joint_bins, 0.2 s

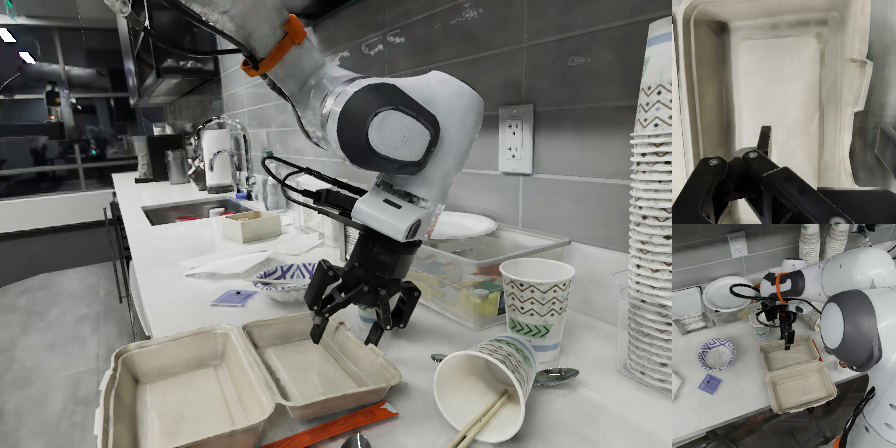R joints -45 27 26 -111 -1 113 92, 493 -138 31, -31 31 -90, 87 -30 -40, 79. Camera 151 -544 307, 63 75 -21, 75 -66 -7

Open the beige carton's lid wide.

132 129 124 130 130 126 126 226
